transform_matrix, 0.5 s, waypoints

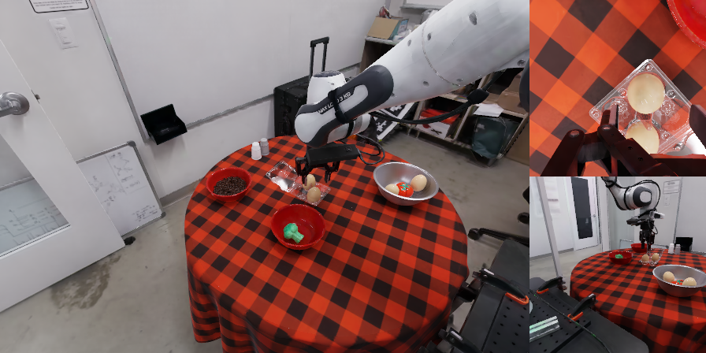R 676 -50 97, -1 0 -100, 57 82 0, 64. Camera 295 494 651, 59 -51 -63, -67 -74 -4
matrix: -0.820 0.573 -0.008 0.676 0.573 0.820 0.000 -0.050 0.007 -0.004 -1.000 0.097; gripper: 0.064

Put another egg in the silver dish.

matrix: -0.817 0.576 -0.008 0.673 0.576 0.818 0.002 -0.048 0.008 -0.003 -1.000 0.037
